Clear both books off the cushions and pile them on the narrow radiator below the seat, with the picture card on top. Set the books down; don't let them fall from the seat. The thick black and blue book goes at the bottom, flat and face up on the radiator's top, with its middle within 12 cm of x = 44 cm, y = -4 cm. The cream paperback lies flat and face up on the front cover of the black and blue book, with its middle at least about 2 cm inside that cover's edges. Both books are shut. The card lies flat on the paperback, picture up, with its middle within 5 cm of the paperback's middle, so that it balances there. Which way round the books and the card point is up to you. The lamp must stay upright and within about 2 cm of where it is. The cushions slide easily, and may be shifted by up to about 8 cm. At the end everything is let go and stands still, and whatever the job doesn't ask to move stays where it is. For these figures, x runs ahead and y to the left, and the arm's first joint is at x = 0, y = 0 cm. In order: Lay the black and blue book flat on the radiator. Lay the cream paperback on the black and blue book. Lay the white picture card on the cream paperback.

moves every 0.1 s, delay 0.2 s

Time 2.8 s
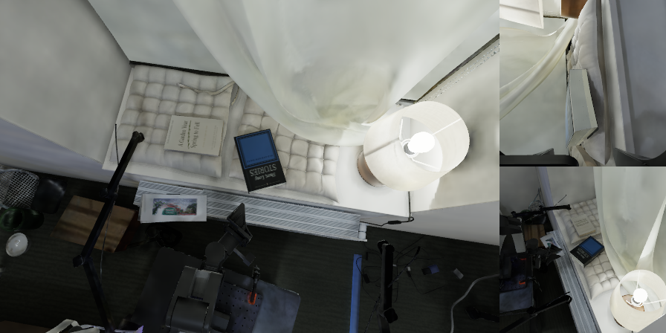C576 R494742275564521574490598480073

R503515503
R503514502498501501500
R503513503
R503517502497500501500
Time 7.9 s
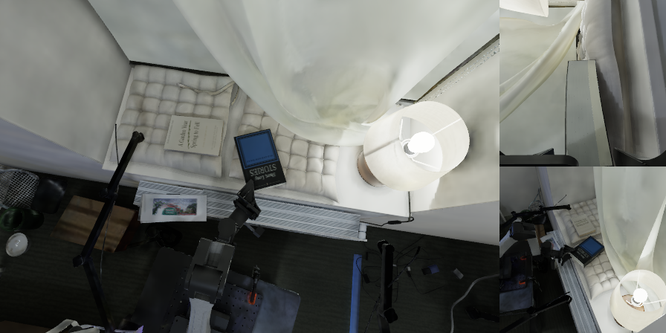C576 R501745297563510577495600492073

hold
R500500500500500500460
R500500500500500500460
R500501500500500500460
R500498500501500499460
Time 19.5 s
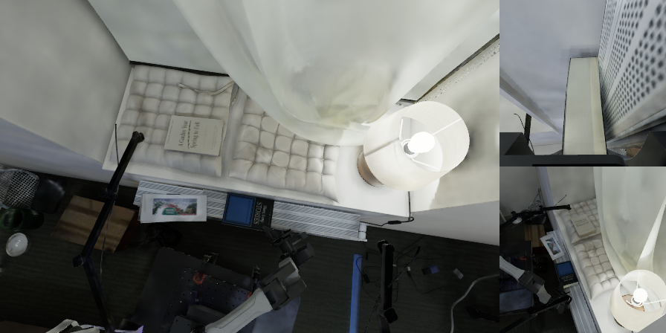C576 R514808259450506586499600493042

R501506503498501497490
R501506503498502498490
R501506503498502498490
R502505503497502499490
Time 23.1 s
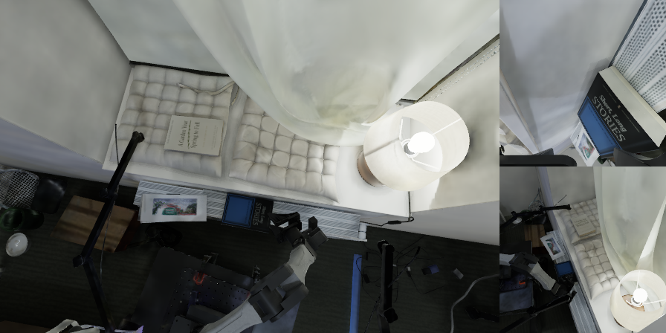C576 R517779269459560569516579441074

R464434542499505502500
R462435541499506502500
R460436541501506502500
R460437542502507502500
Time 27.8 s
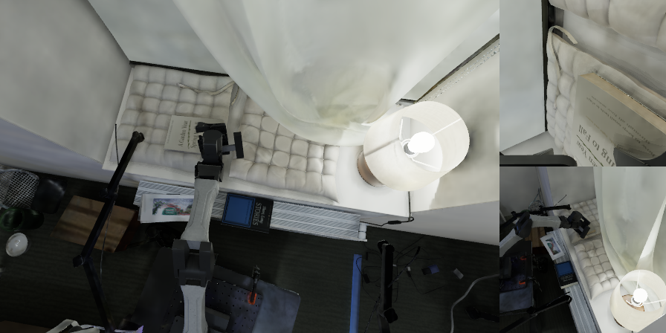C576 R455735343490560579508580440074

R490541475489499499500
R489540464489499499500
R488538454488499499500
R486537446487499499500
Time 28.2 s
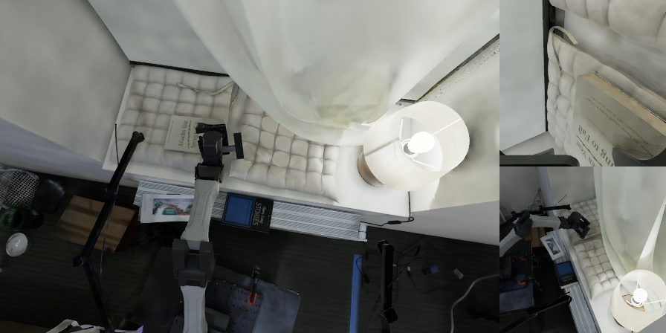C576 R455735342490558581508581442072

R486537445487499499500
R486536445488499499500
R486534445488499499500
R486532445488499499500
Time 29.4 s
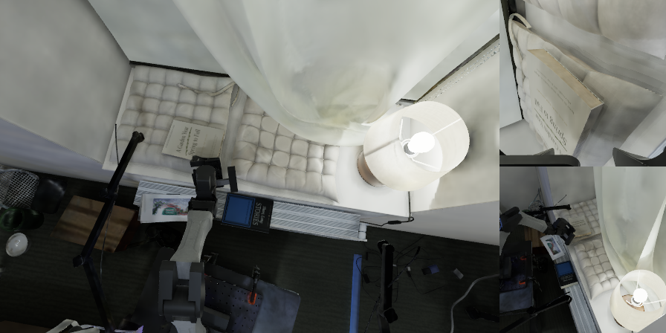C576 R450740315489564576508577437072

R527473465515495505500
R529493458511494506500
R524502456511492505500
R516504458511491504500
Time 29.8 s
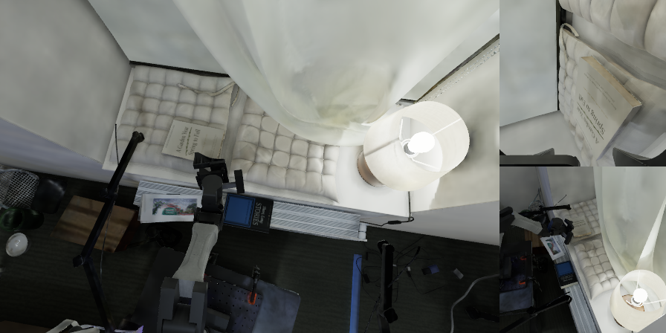C576 R459727311486544589505590456072

R512505461510491504500
R510511465509491503500
R509520467508492503500
R508534467505493504500
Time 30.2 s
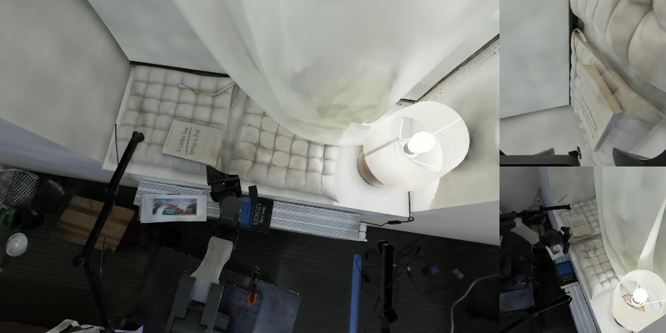C576 R467727302480527594504596474072

R507545466502493504500
R505543469502494505500
R504537472502495505500
R500531478501495505500
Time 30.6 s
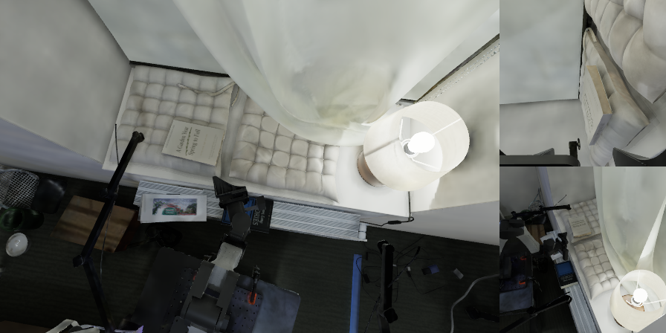C576 R472735295475514596506599487072

R497527483500496505500
R492520493500497504500
R490514501500499504500
R490507507
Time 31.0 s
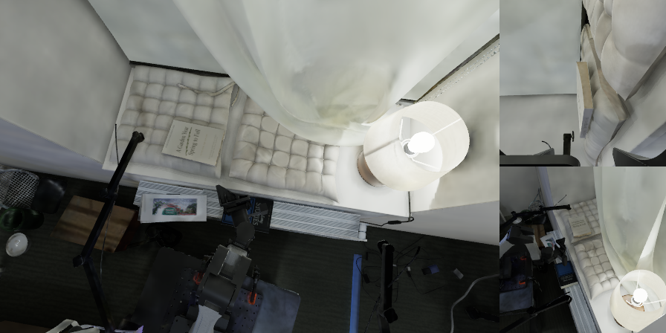C576 R472744291471509595504600492072

R492501507
R492499507
R494499507
R494499508501501501500
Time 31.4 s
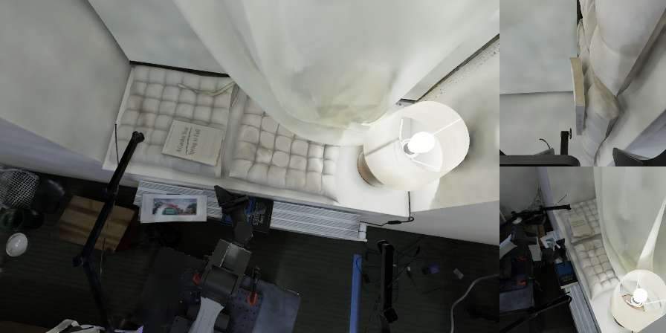C576 R469746293469508595502600493072

R493500508
R493501508
R494500508
R495500506
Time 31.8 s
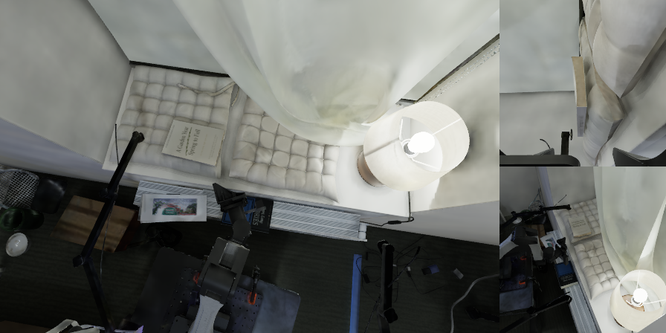C576 R468746295469506595502600494072

R497500504
R498501502499502502500
R498501501499502502500
R498502501
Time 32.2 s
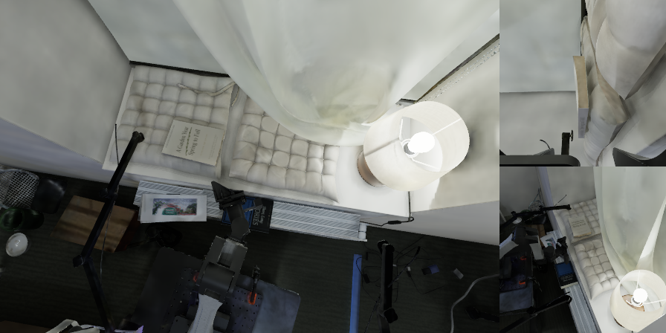C576 R467745296469505595502600495072

R498500501
R498500500
hold
hold
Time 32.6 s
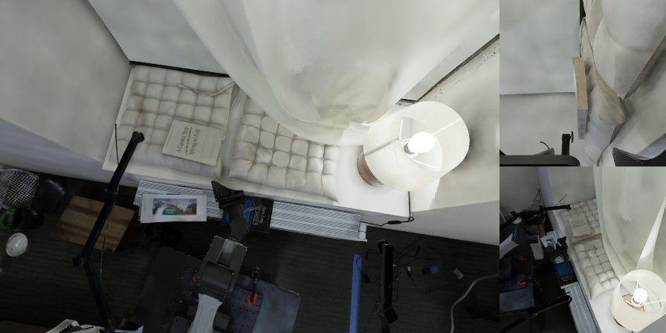C576 R467745297470506595501600494072

hold
hold
R497495500495500500500
R494489502490501499500
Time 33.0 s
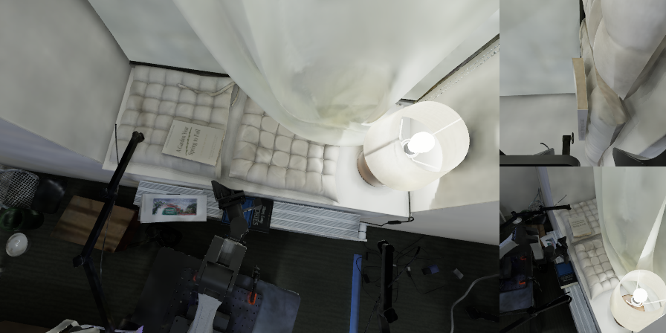C576 R467745297471506596501600494072

R492476509487503498500
R493456518491504494500
R496449524492505491500
R498449527492506490500
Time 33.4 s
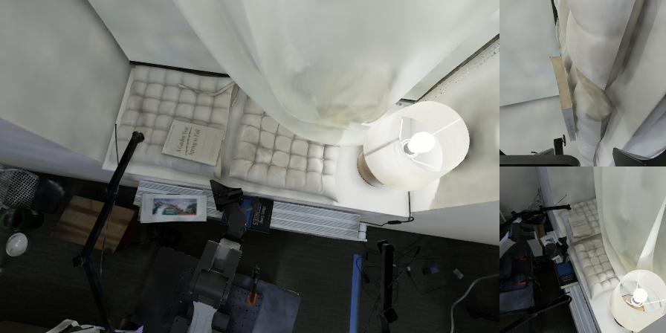C576 R463746298471526592497596472072

R501447530492506489500
R501444529493507488500
R501443527494507488500
R500444524494507488500
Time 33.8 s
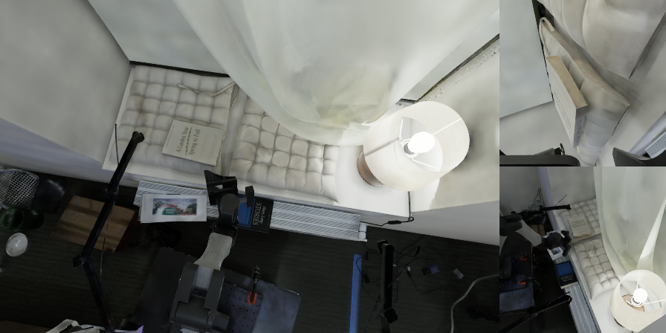C576 R460739303477548585500587451072

R501451523496506489500
R502457522498506490500
R503470523500505492500
R503481524501503493500
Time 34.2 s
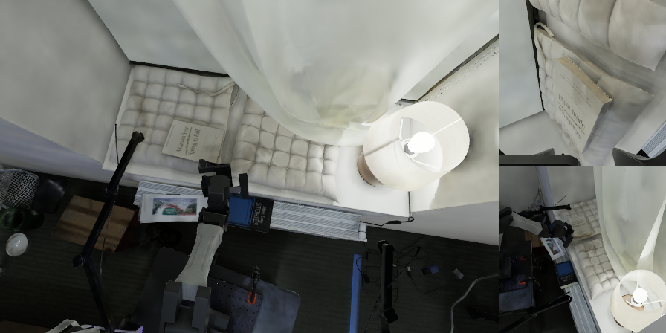C576 R458730309485561578504579439072

R504488518501502495500
R504499509499501497500
R503504502
R502501502
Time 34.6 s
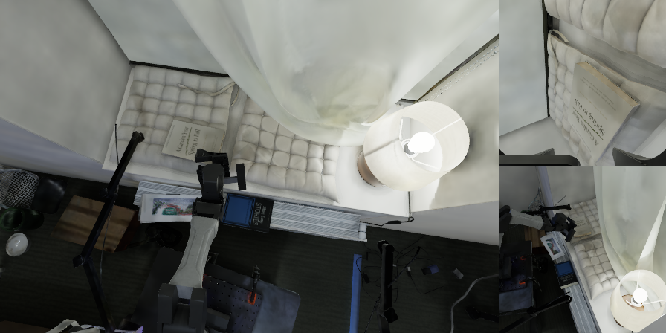C576 R458725314491561579505580440072

R502498502
R501497502
R501497503
R501498502
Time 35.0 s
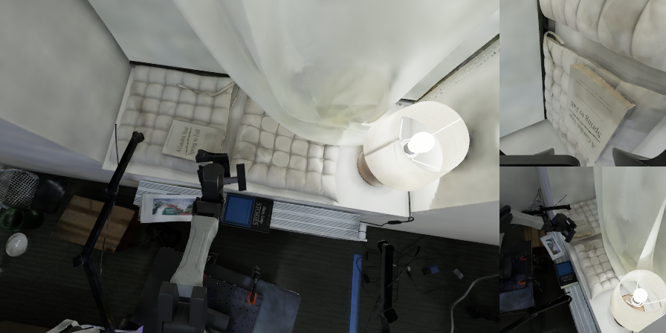C576 R458726315491562578506579439072

hold
hold
hold
hold
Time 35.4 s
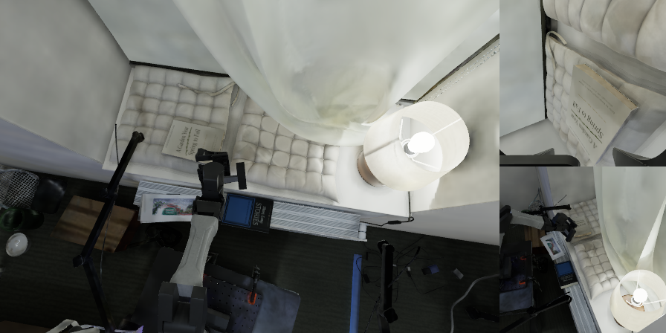C576 R459725315491561579507579439072

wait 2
R499501515
R497503530
R497503526
R494507527
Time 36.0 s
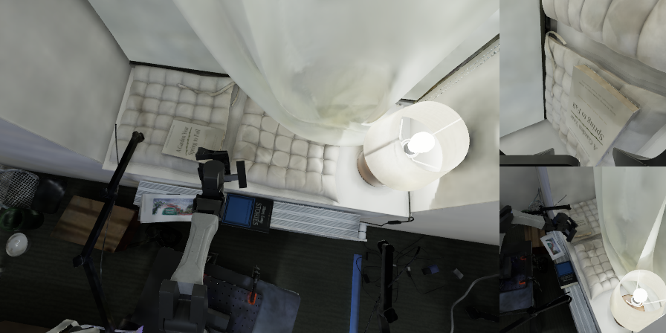C576 R459725320491561578507579439072

R493509531
R494506527
R494513520
R495518516
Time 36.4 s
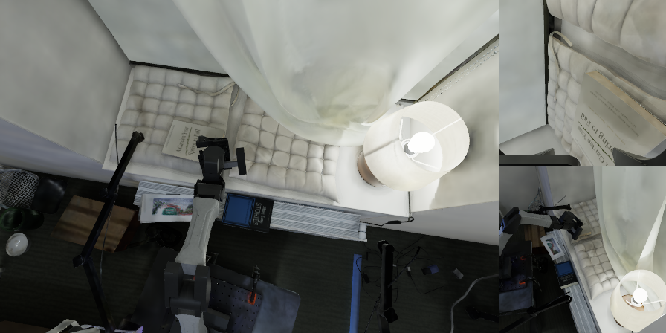C576 R458728330491561579508579439072

R497520512
R497521506
R498526498497501501500
R499533493494502500500
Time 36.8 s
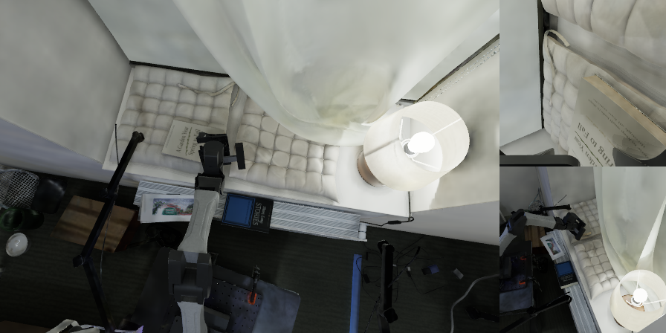C576 R457735333491562578509578438072

R499541489491502500500
R500542481491501500500
R500544474490501500500
R501542464490501500500
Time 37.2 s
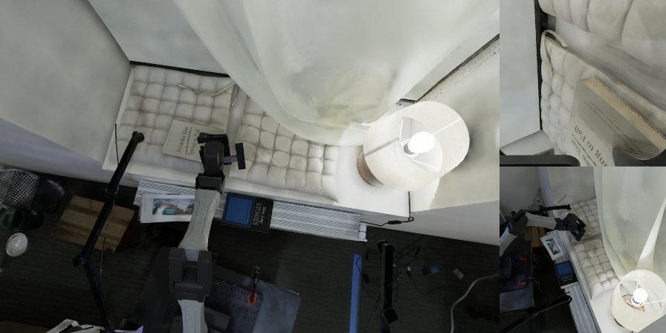C576 R457735333491562578509579439072

R502540454489501500500
R503539447487501500500
R503537446487500500500
R504535446488500500500
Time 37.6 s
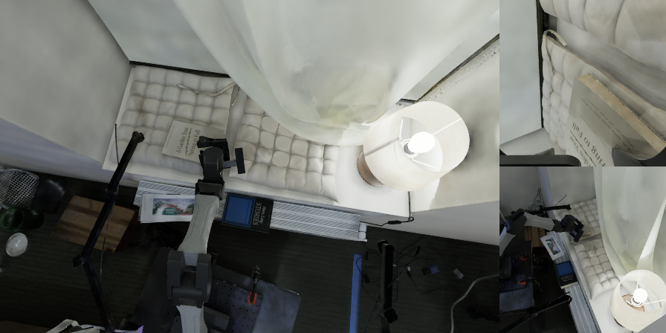C576 R457736328492560579508580440071

R506533446489500500500
R507531451490500500500
R507529456490500500500
R506502476497500501500
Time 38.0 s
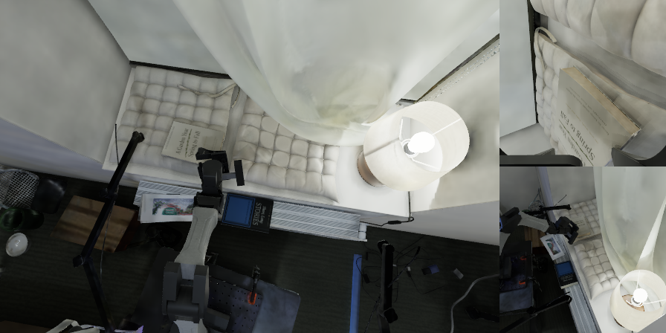C576 R457738317491563577509578438071

R505459500509501502500
R511442502516500503500
R517438495519499504500
R524452482519498505500
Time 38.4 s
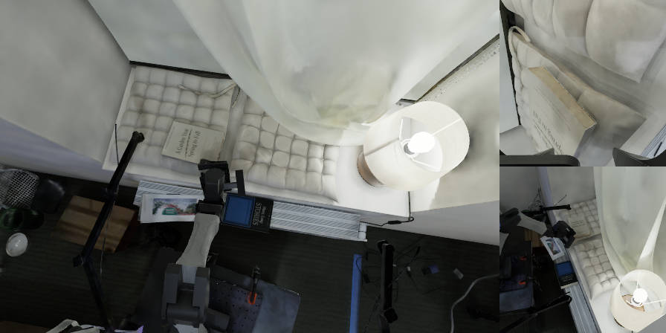C576 R458740312491564576509577436072

R525472471516496506500
R522492465513494506500
R518500462512493506500
R512504463512492505500
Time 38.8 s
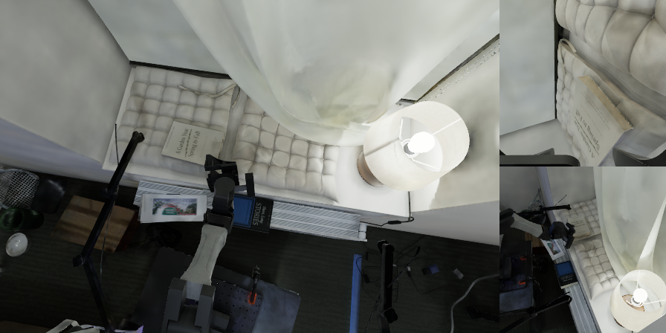C576 R468729310490545589506589455072

R508506465511492505500
R504513466510492505500
R502524465507492505500
R500537463504492506500
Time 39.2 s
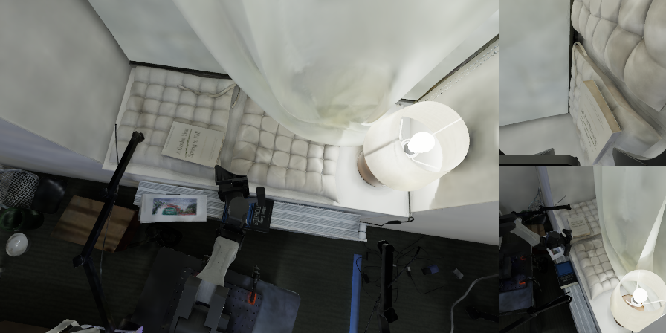C576 R474727303485527595507596474072

R499540462504492507500
R497536464504493507500
R496532466503493507500
R493527473501494506500
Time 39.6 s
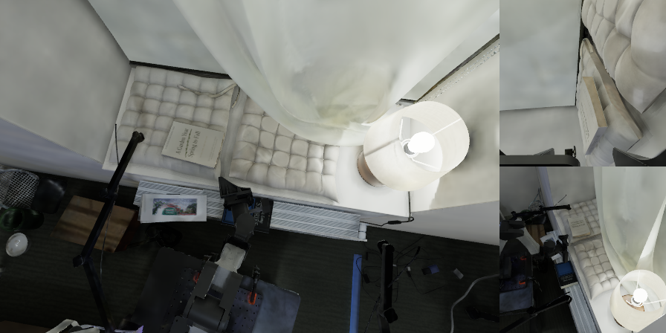C576 R476736295479515597507599486072

R492522479501495506500
R488516490501497505500
R487512497500498505500
R488508502499499505500
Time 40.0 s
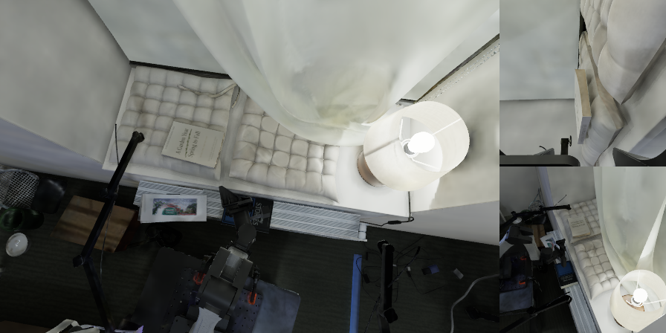C576 R474743291475510596506599491072

R490501503500499504500
R492496505502499503500
R494495506
R493497506
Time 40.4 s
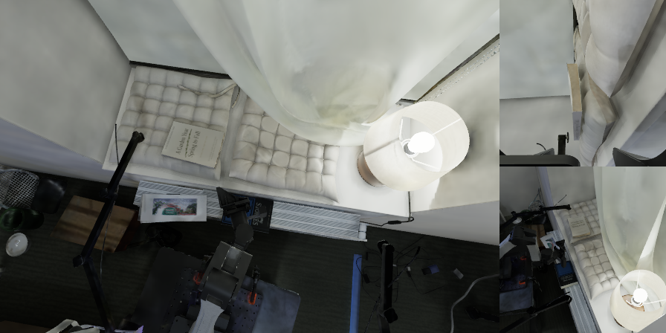C576 R472746291473510596503599490072

R492497506
R493498506501501502500
R494498506
R496499503
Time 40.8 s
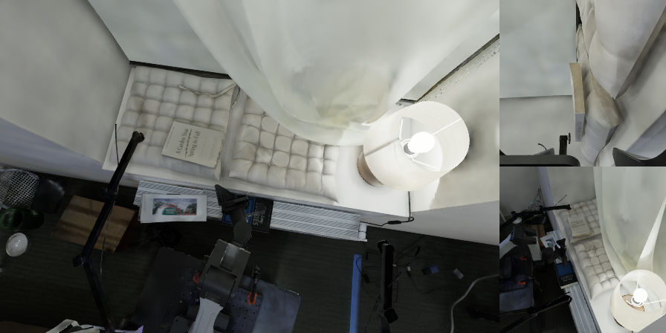C576 R470746294473509596503600492072

R497498501
R498497500
R498497500
R497497499
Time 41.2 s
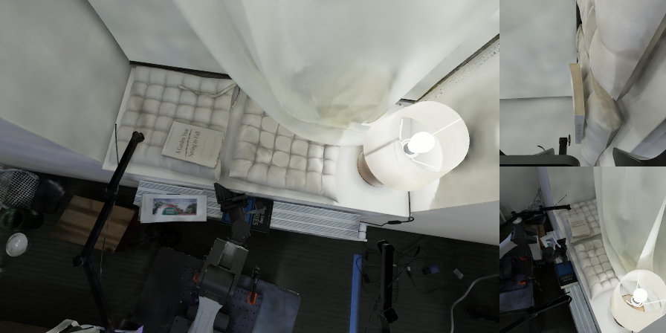C576 R470746295474509596503600492072

R497498499
R497498499
R498499499
hold
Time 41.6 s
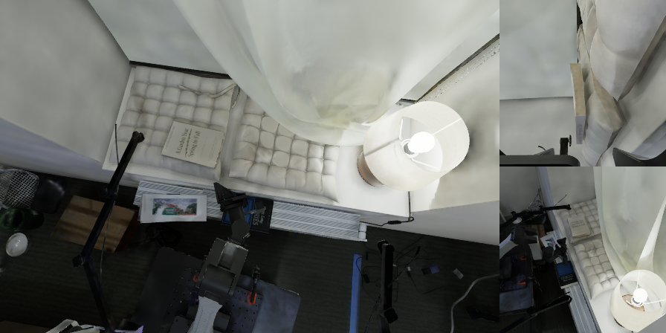C576 R469746295474508596502600492072

hold
hold
hold
R500501498
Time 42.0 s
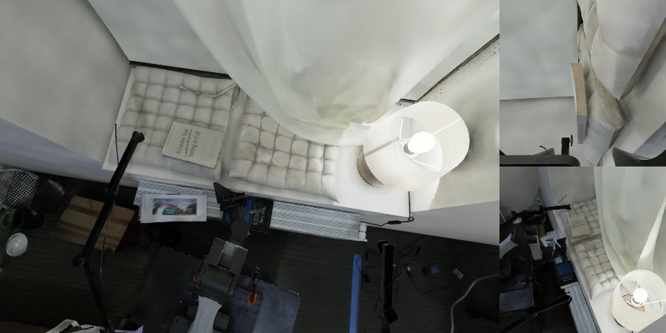C576 R469745295474508596501600492072

R500501498
R500501498
R500501498
R500501498
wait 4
R497493501496501499500
R494487503491501499500
R492473511489502498500
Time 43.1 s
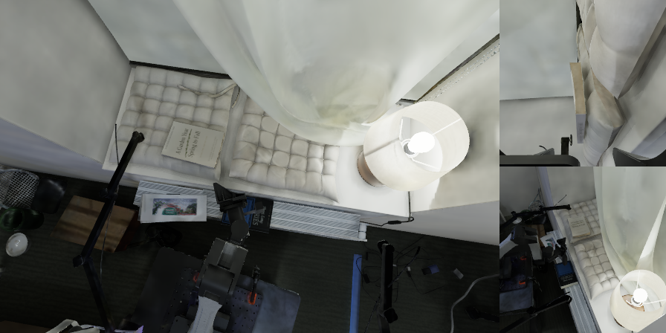C576 R469747294474510596500599489072

R491456522492503494500
R492450527493504492500
R494449532493505491500
R497446534493506489500
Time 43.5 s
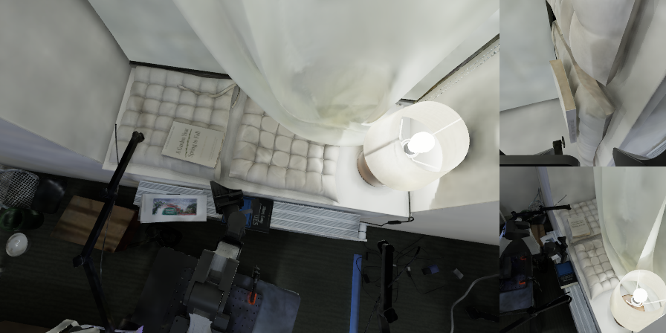C576 R464745295474533591497594465072

R498442534494506489500
R498441531495506488500
R498443529495506489500
R498450526496506490500
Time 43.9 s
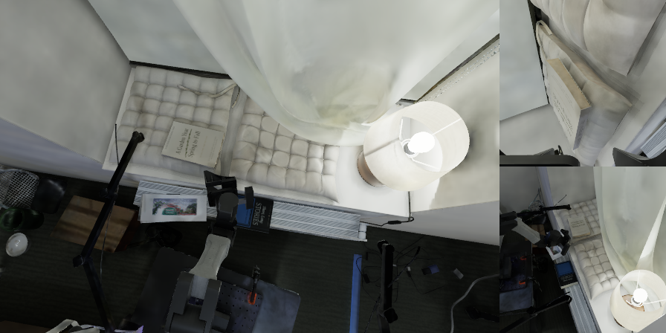C576 R460736302480552583501585447072

R499456526498506491500
R500468527501505492500
R500478529502504493500
R501487522502502495500
